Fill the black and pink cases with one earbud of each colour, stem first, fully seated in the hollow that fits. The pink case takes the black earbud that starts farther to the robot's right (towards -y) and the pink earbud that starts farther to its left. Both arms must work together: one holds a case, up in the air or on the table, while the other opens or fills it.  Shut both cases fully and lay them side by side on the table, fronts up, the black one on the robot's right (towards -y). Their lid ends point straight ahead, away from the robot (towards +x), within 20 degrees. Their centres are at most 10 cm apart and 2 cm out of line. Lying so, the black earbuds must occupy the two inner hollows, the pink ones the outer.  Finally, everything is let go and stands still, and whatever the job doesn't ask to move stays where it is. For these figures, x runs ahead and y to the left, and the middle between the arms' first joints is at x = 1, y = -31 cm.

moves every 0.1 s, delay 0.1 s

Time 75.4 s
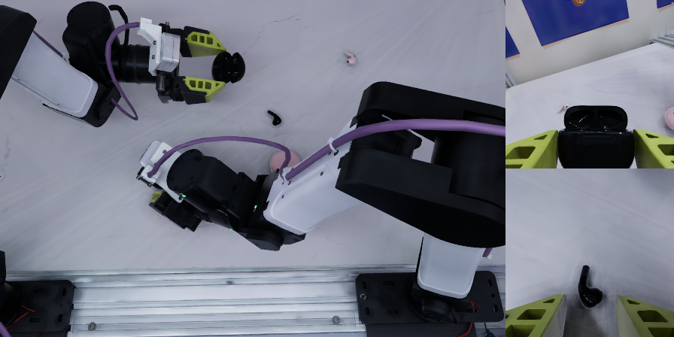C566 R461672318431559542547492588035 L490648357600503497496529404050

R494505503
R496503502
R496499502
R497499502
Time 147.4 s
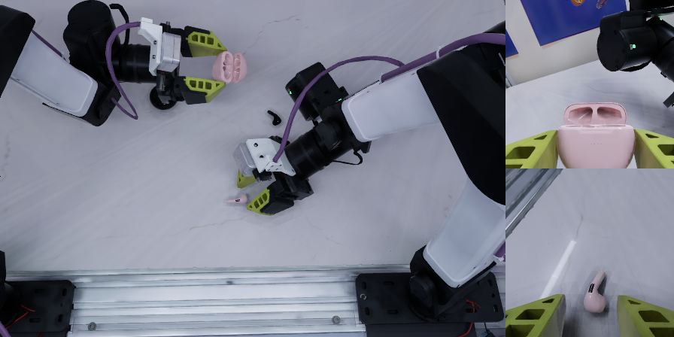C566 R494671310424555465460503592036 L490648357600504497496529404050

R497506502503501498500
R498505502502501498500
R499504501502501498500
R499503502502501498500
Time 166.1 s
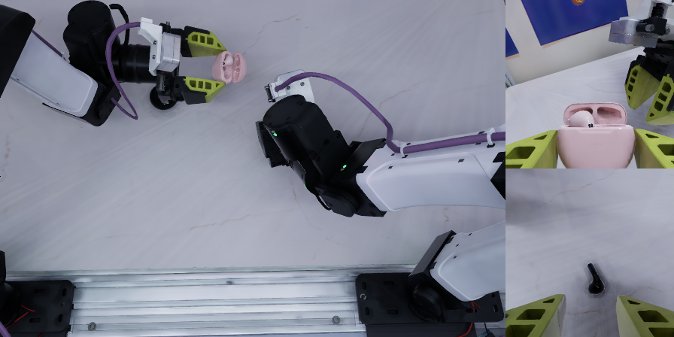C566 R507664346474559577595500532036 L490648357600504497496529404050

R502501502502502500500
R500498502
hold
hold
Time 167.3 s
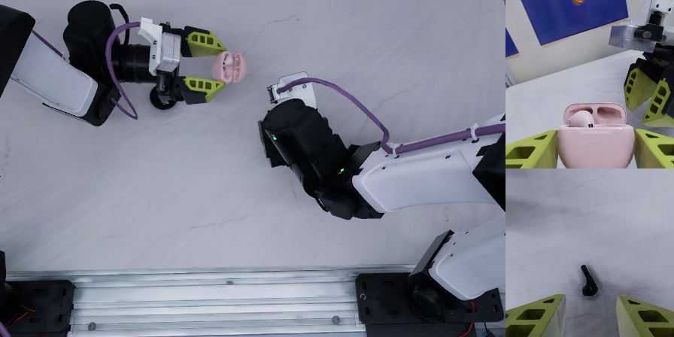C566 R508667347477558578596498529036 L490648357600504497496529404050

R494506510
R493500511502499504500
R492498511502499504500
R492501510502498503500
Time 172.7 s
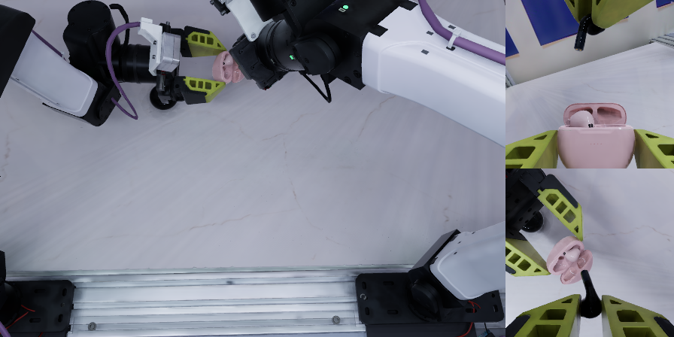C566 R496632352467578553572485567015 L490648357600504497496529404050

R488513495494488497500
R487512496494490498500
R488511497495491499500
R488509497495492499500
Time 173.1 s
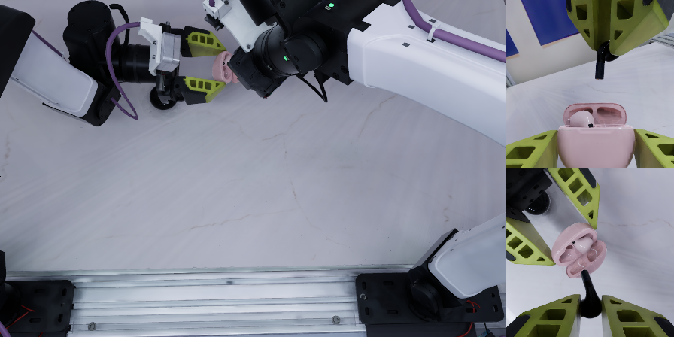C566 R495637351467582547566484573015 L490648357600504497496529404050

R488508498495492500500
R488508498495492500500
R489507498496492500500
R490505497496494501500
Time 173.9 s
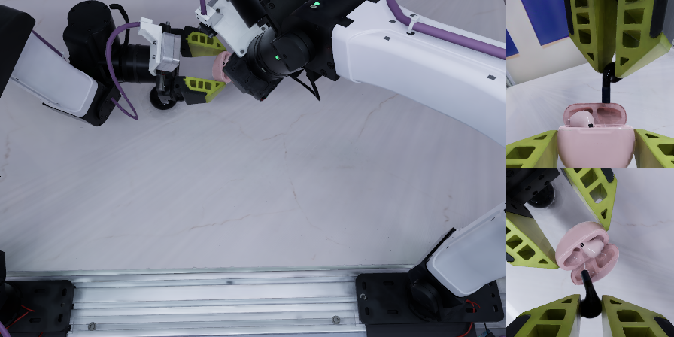C566 R494641351468584544562484577015 L490648357600504497496529404050

R492500497497496502500
R494501497497497502500
R496501498498498501500
R499502498
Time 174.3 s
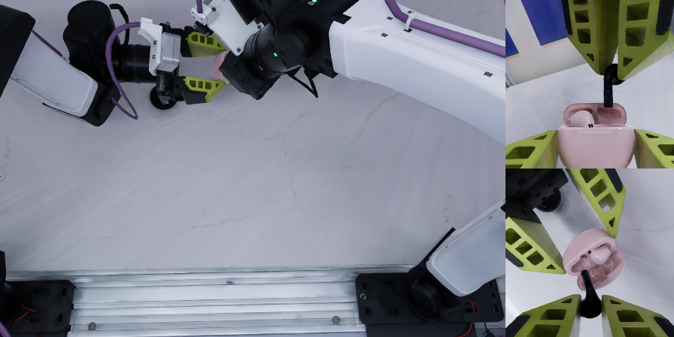C566 R492640350465584541560486579015 L490648357600504497496529404050

hold
hold
hold
hold
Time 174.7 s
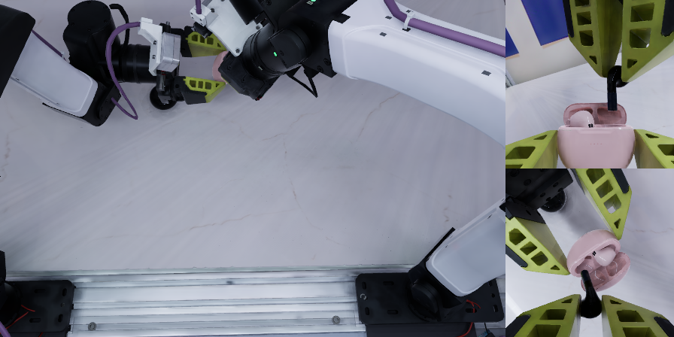C566 R491641350464584540559487579015 L490648357600504497496529404050

R501501502
R500501505
R499501505
R499500504
R498500501
R497501501
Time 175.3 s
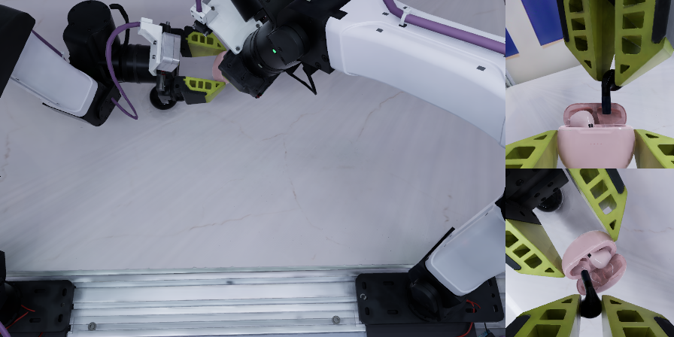C566 R491641351465585540560487579015 L490648357600504497496529404050

R497502501
R496503502
R496502502
R495501502
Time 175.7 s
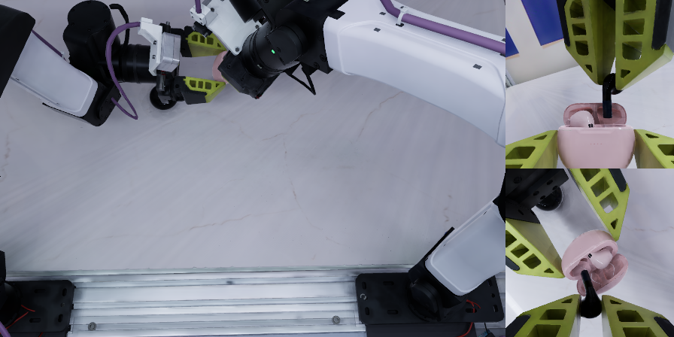C566 R491642351466585539560487579015 L490648357600504497496529404050

R494501502
R494501503
R493501503
R493500504
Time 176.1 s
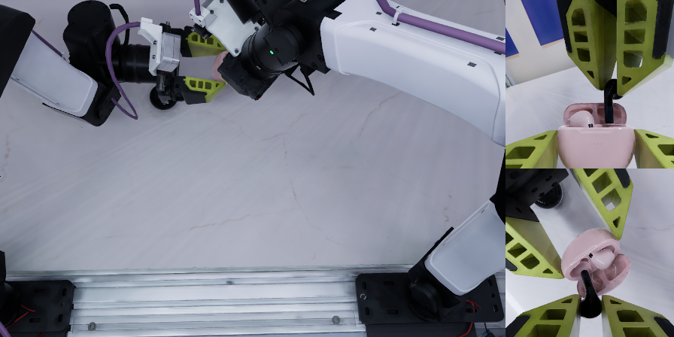C566 R491644351466586539559487579015 L490648357600504497496529404050

R493499504502500503500
R494497504502500503500
R494497504502500503500
R493497503502500503500
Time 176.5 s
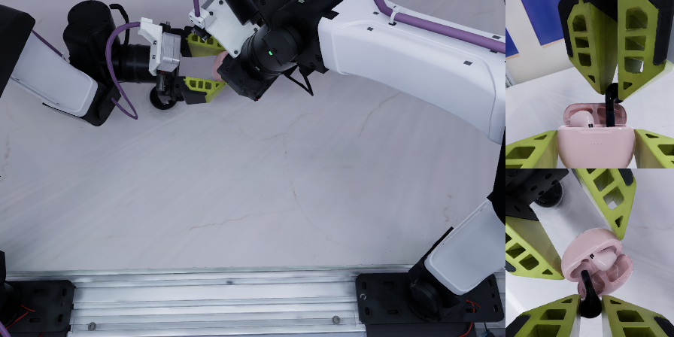C566 R491644351466586538559488580015 L490648357600504497496529404050

R493497503502500503500
R494497503502500502500
R497499502
R498499501
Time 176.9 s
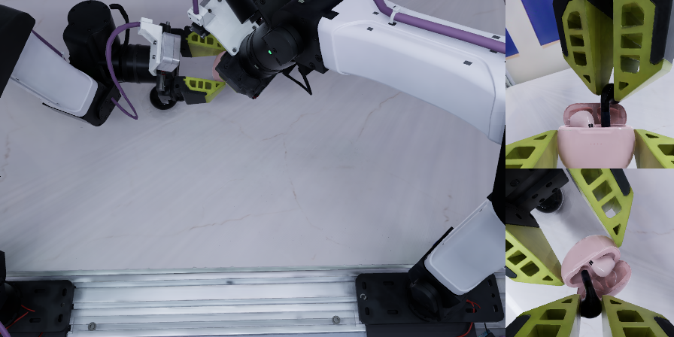C566 R490643352465585540559488579015 L490648357600504497496529404050

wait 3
R500500499
R499500498
R499501498
R499501498
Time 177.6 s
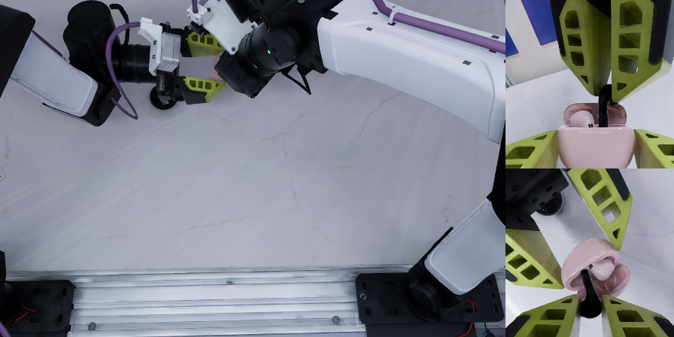C566 R489643352464584540559488580015 L490648357600504497496529404050

R498499500
R497498502
R497498502
R499498501
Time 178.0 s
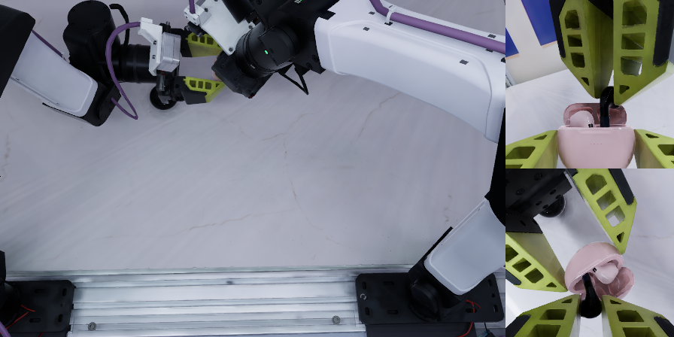C566 R488643353464584540559488580015 L490648357600504497496529404050

R500499500
R500499500
R499500501
R499501501
R498502501
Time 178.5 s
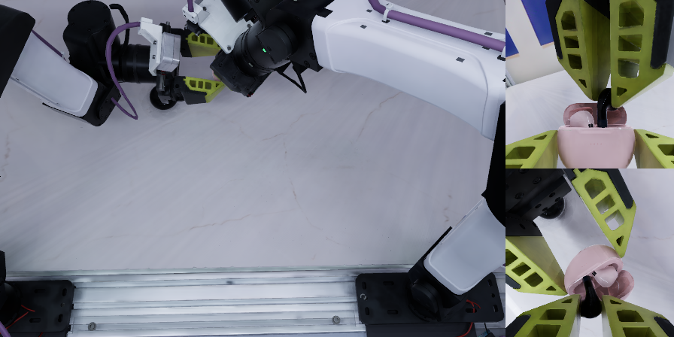C566 R488643353464585540560488579015 L490648357600504497496529404050

R498502501
R498503501
R498503502
R498503502
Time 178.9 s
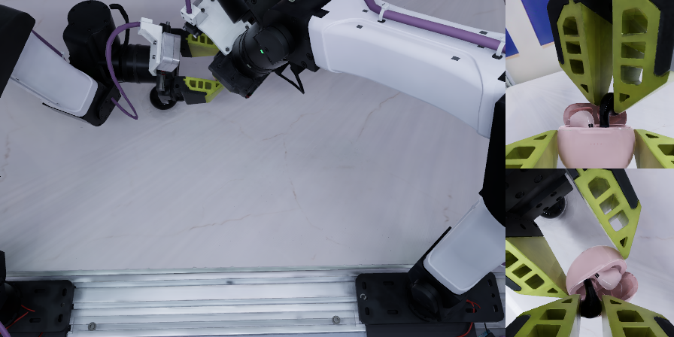C566 R488644353465585539559488580015 L490648357600504497496529404050

R498504502
R498504502
R498504501
R499503501
R499503501
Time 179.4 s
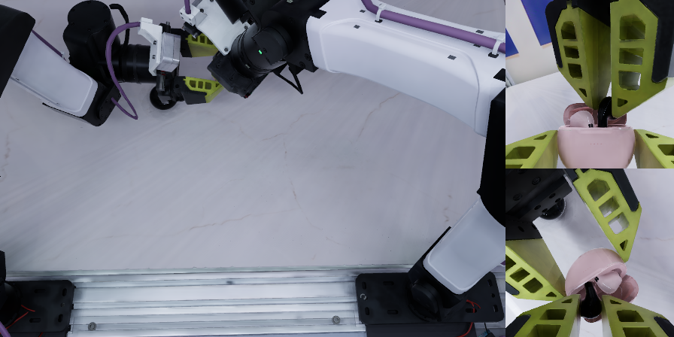C566 R487645353465585540560488579015 L490648357600504497496529404050

R499502501
R499502501
R500502501
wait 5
R500501500500500500514
R500501500500500500507
R501502499
R503503498
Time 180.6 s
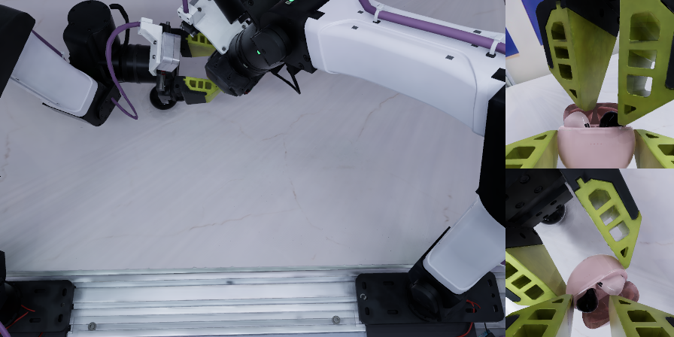C566 R486644354464584541560487579024 L490648357600504497496529404050

R504504497
R503504497
R503503497
R504501497
R505500496
R509493491
R513486487
R523480485501496501500
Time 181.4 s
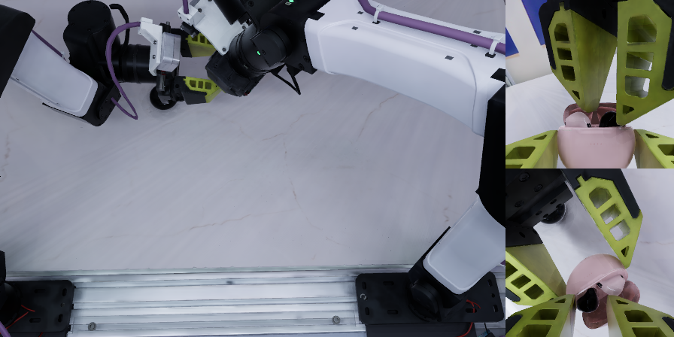C566 R487645353464584540559488579022 L490648357600504497496529404050

R531473483503492504500
R540472486505487506500
R544473493506484508500
R535480494506484507500
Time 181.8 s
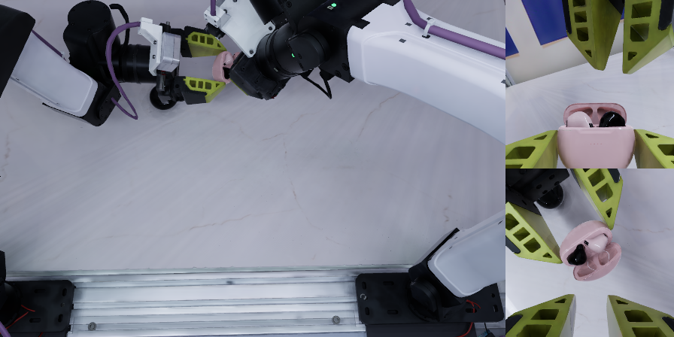C566 R499639351459581541556487582022 L490648357600504497496529404050

R530486495507479508500
R527490496509475510500
R521495500511473513500
R513497504514472514500
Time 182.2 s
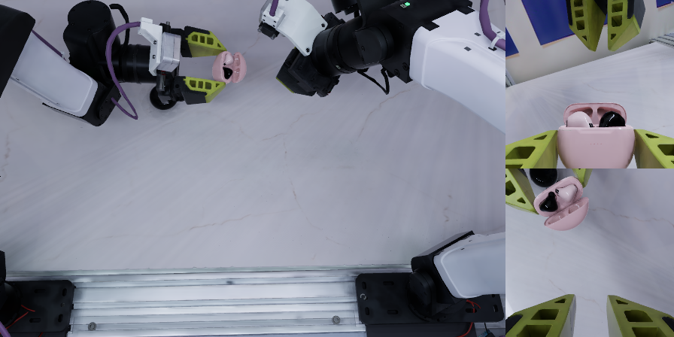C566 R511640351451579537547488587022 L490648357600504497496529404050

R492501506515469515495
R478506508516469516495
R466512509514471515494
R464513507513475514494
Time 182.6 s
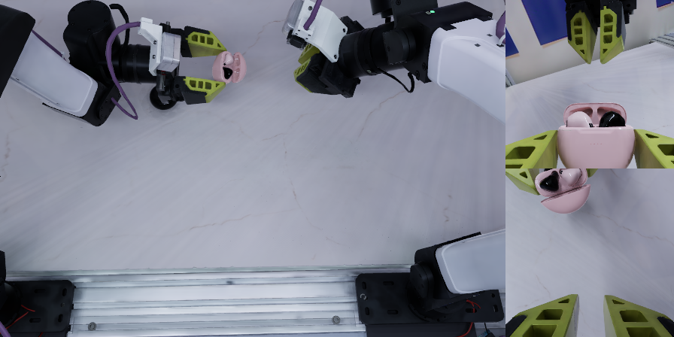C566 R512645353435569530528485595017 L490648357600504497496529404050

R465505507513480513494
R472497506512484511495
R474494503509487510495
R477494502507489508495
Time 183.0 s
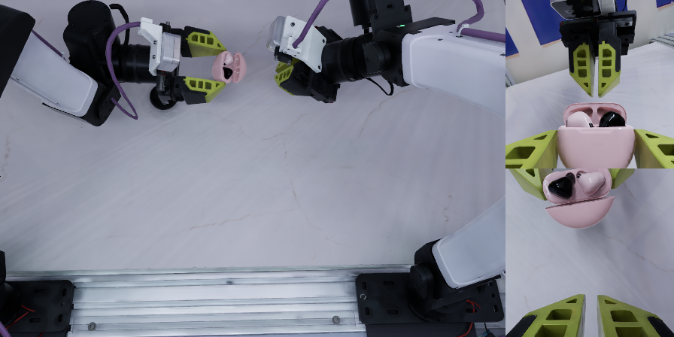C566 R504651356425561524514479597006 L490648357600504497496529404050

R478496500506490507495
R480496499505490507500
R483495499504491506500
R485495499504492506500
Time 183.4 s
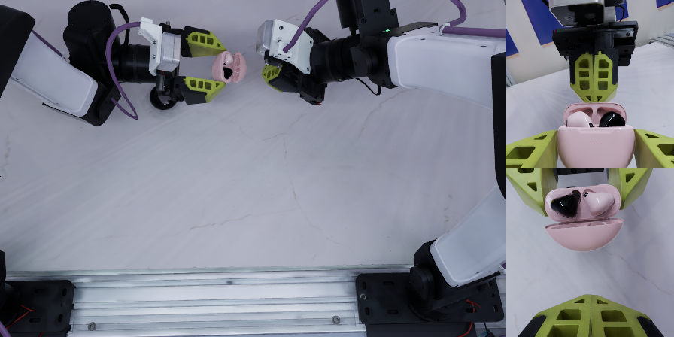C566 R500653356422558522510476597000 L490648357600504497496529404050

R485494499503493506507
R484493500503493506500
R486494499503493505500
R489492499502494505500
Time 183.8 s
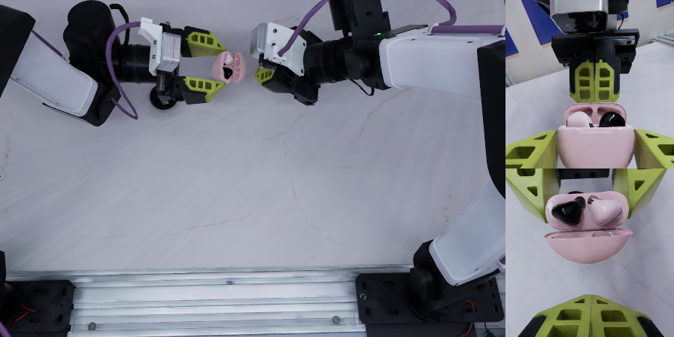C566 R497655356420556520507475597000 L490648357600504497496529404050

R491490499502495504500
R493489500502495504500
R493490499502495504500
R493490499502495504500
R493489500502496504500
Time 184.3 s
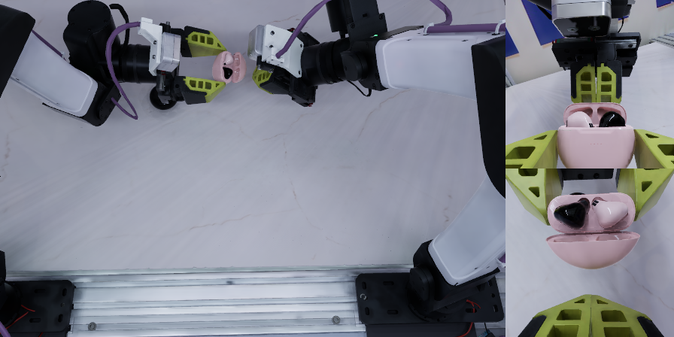C566 R497655356419556519506475597000 L490648357600504497496529404050

R494490501502496503500
R495492502502497503500
R497494501
hold
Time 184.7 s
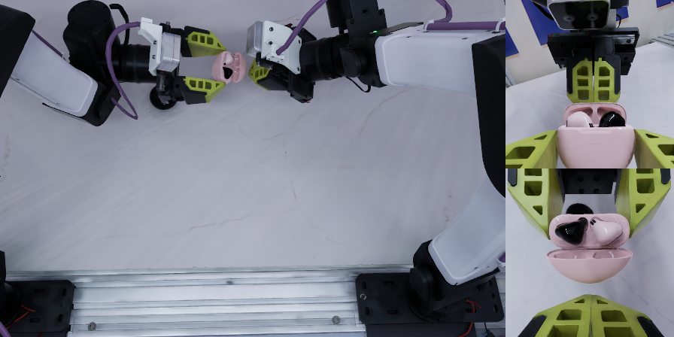C566 R495652356417553517503473596000 L490648357600504497496529404050

hold
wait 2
R498497499501501498500
R496494498501501496500
R494491497501501496500
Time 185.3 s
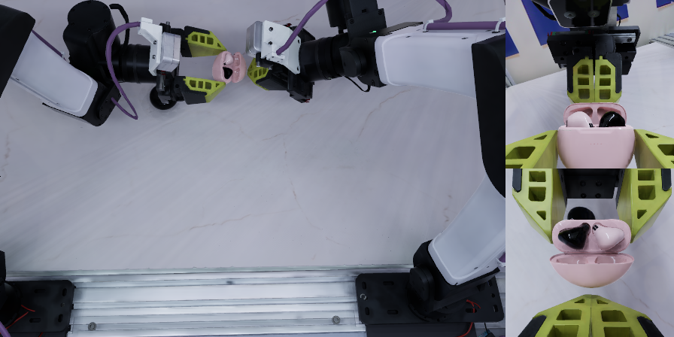C566 R494652355416552516501473596000 L490648357600504497496529404050

R496488499501502496500
R497485498501502497500
R497481497502502498500
R497477497
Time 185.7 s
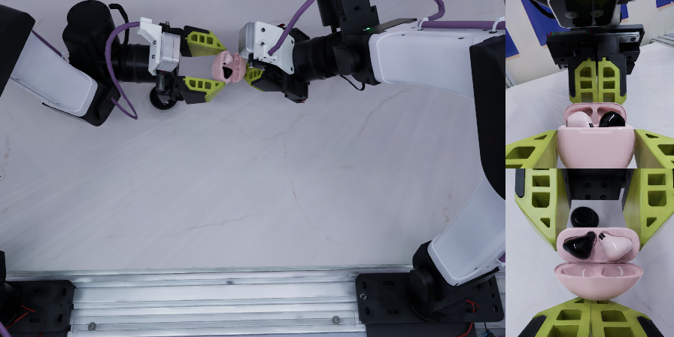C566 R493652355418555516501474597000 L490648357600504497496529404050

R497474496503501501500
R497473496503501501500
R496474496502501501500
R497478497
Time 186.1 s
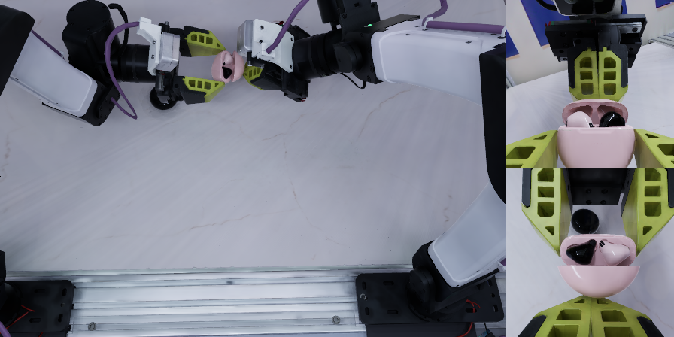C566 R493649354419556516501473596000 L490648357600504497496529404050

R498482498
R501487498
R503489498
R503489498
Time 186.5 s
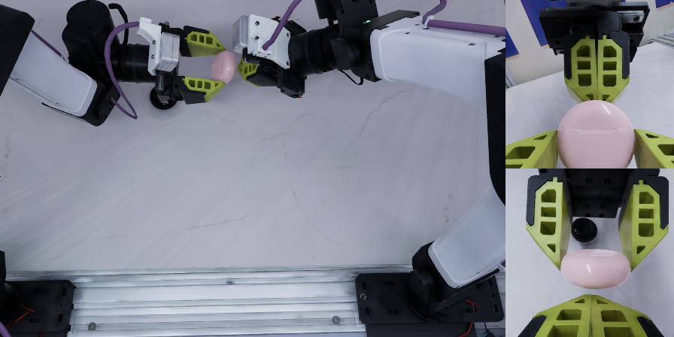C566 R492647354418555516500472596000 L490648357600504497496529404050

R503489498
R502490500
R502495501
R502500501
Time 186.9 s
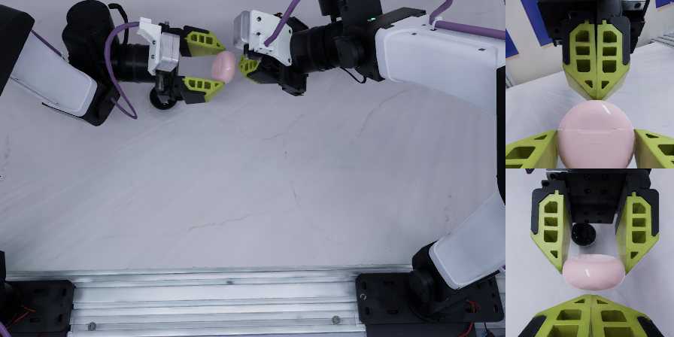C566 R492644353418554517501472596000 L490648357600504497496529404050

R502503501
R501503501
R501502501
hold
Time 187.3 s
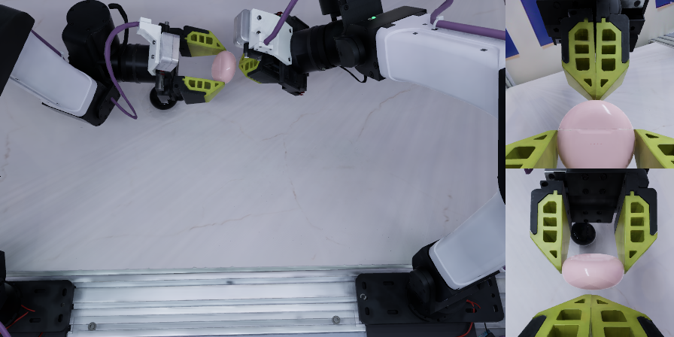C566 R492644353418555517502472596000 L490648357600504497496529404050

hold
hold
R506498499
R512495498
R519487498498500497500 L495501500496494502490
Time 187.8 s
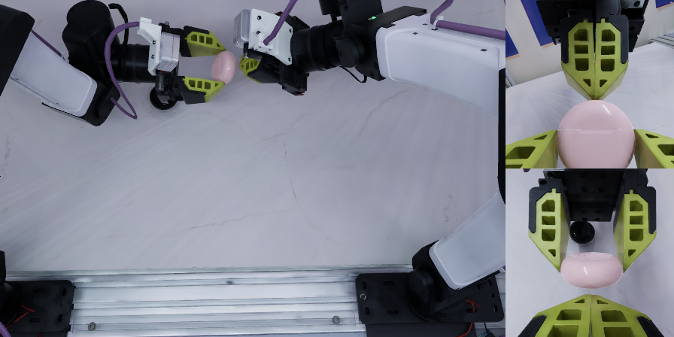C566 R492644353419555518502472596000 L490648357600504497496529404050

R524480498496499494500 L489501501492487504490
R520470502493498490500 L483502502489481506490
R515464504490498486500 L480501507489478506490
R506480505486498482500 L477504510489476507490
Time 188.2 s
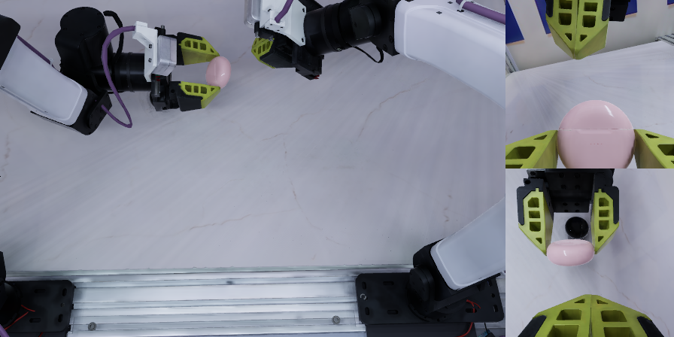C566 R497634356421559518502473596000 L487648355600508506504521402050

R502505505481499479500 L475508511488475508490
R498545503476499476500 L473510512487475508490
R496565499475499476500 L472510513488476507490
R498557496480499480500 L476509513490480505490
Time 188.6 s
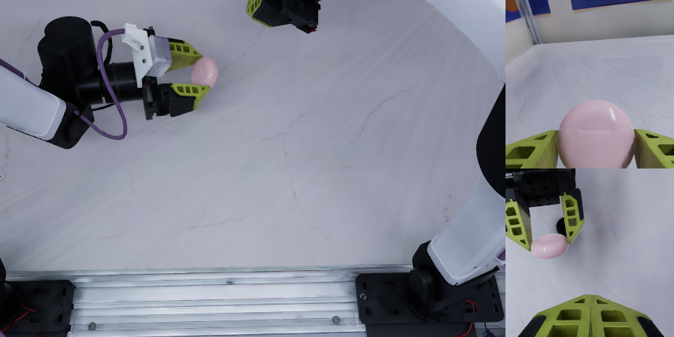C566 R494630362433574510497485599000 L480649356594518528526511404050

R500552498484500482500 L475511511489480505490
R499547501486500483500 L472510511488478506490
R500538502489500487500 L469509510487476506490
R502531498491500491500 L467509511487475506490
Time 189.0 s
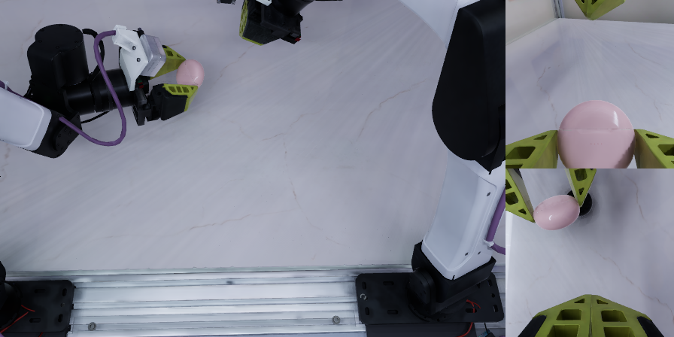C566 R492641364445583502495494600000 L474652357586528542543504410050

R506522494492501494500 L466512511486474506490
R505516495494500496500 L465516510485473507490
R504515495494500496500 L465517509485473507490
R503515496494500497500 L465516508485473507490
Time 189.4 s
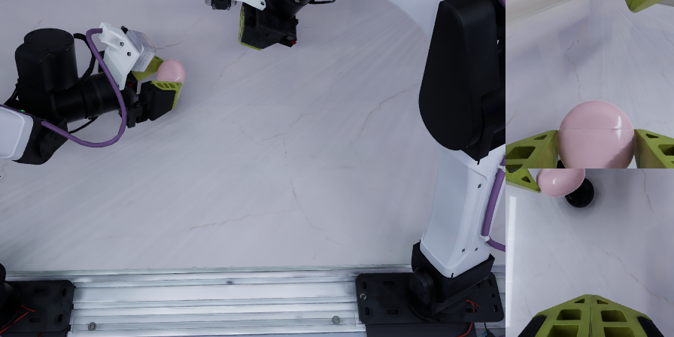C566 R493643363447585501495496600000 L467655358574538555560498420050

R502514497495500497500 L466517507485474507490
R502511498496500498500 L467517505486474507490
R501505499 L467518505486474507490
L469517505486474507490
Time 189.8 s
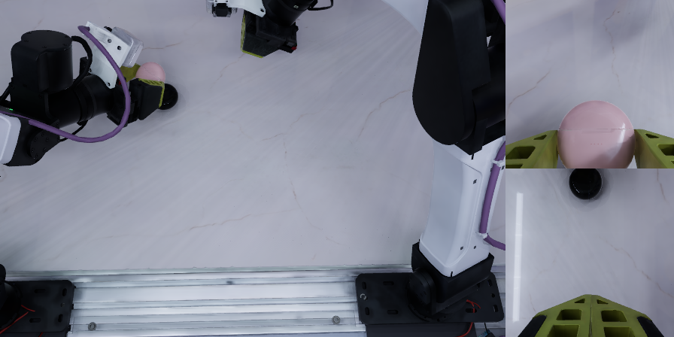C566 R493647362450586496495502600000 L456660359554554565579493440050

R500498501 L472516505487474507490
L474512507488474506490
L476507510490474506490
L476506511491473506490
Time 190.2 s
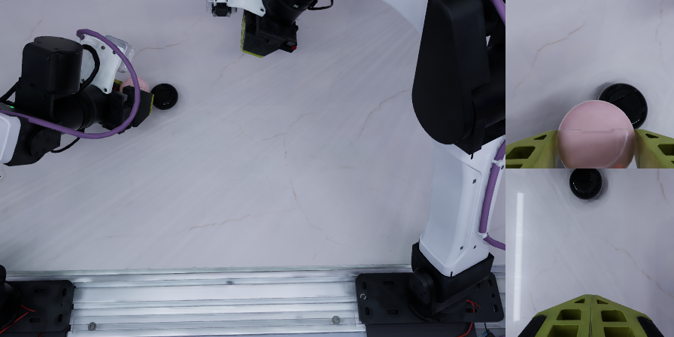C566 R493646362450586496495501600000 L449666357536567565590493457050

L478509510491473506490
L480513508490474506490
L484514506492480505490
L487516505492482505490
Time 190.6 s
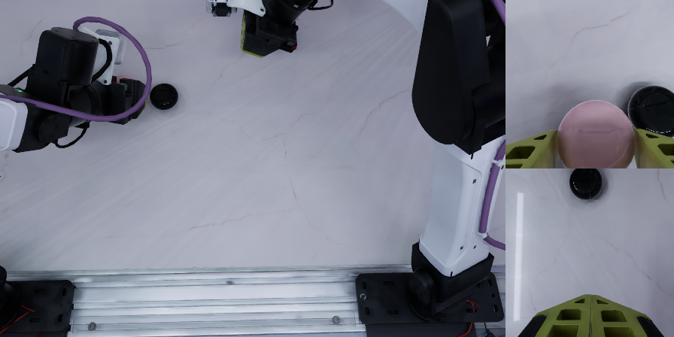C566 R493646362450586496495501600000 L444668359518575564597495478050

L489515504493483505490
L492513505494484504490
L493511505495485504490
L493509505497489503490
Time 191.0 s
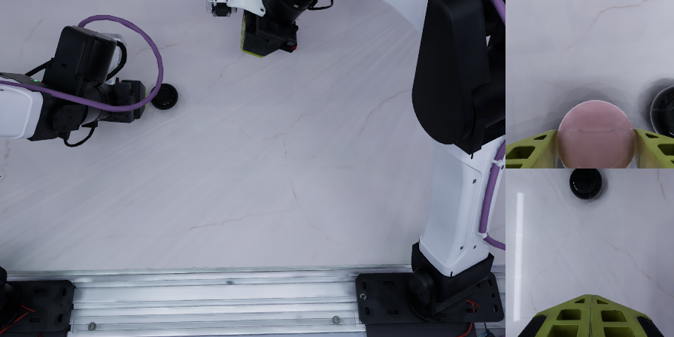C566 R493646362450586496495501600000 L441672359505581559600499493050

L495507505498492502490
L496506505499494501490
L498506505500495501490
L499507506501496501490
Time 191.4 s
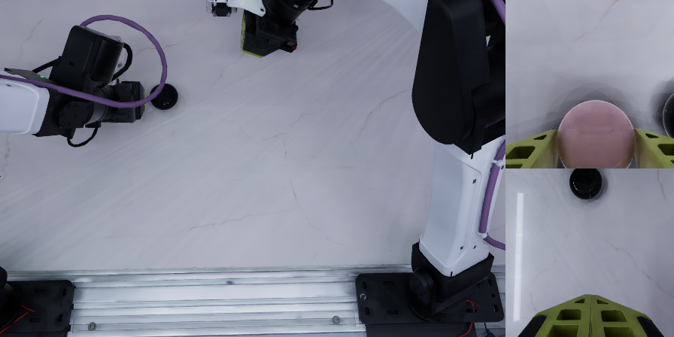C566 R493646362450586496495501600000 L441674358502582557600500497050

L499508507501497501490
L499507507501497501490
L500505507502497500490
L500502508503497500490
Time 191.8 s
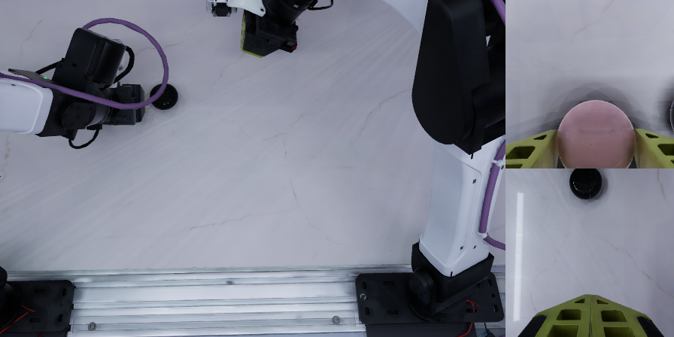C566 R493646362450586496495501600000 L440675357501583556600501497050

L500501508503497500490
L500502508503497500490
L500501508503497500490
L500501508503498500490
L500501505
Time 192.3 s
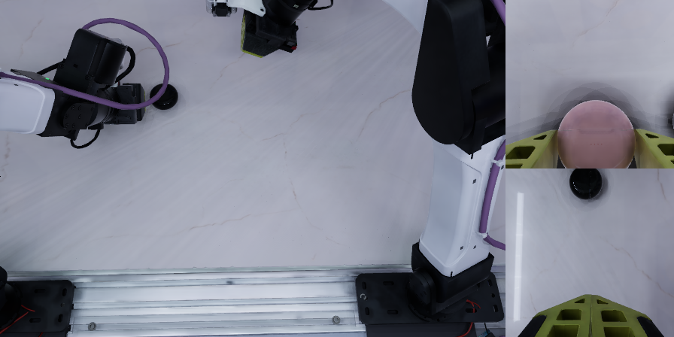C566 R493646362450586496495501600000 L440676359500582557600501499050

L500501503
hold
hold
hold
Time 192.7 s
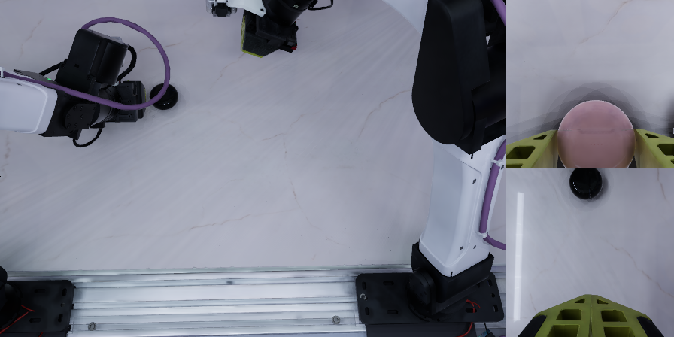C566 R493646362450586496495501600000 L440676360500581559600501500050

hold
L500501499499500500514
L500501499499500500514
L500501499499500500512
hold
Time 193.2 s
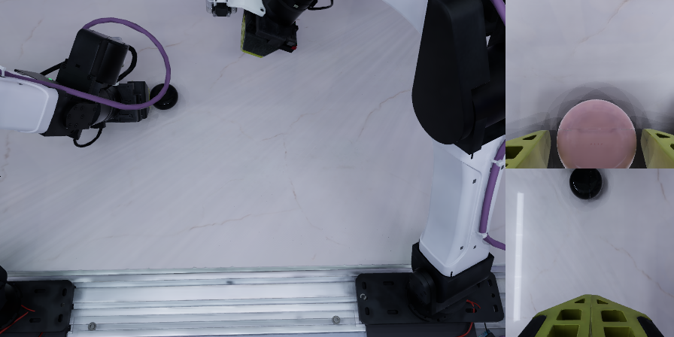C566 R493646362450586496495501600000 L440676360499581558600501500062

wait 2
L500486498
L500472496
L500463496
L501456497
